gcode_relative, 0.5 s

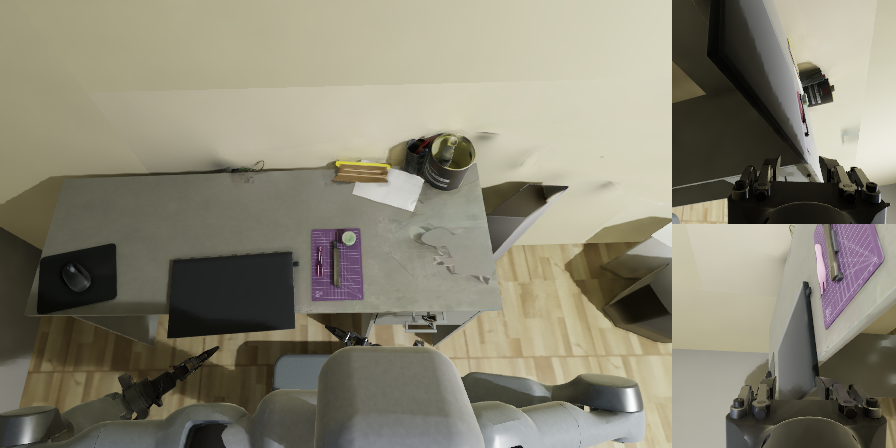R 261 37 69, 47 86 -18, -1 -20 -98, 47. L 214 352 29, 60 -80 -11, -13 -22 97, 46. Camera 47 17 1242, 41 1 -91, 1 -100 -1

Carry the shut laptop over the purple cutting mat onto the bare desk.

T1 G91 G1 X-3.4 Y26.7 Z-12.0 A4.4 B-0.9 C-1.2 S45.7
T2 G91 G1 X2.6 Y6.4 Z-5.4 A-3.2 B1.2 C3.9 S46.0
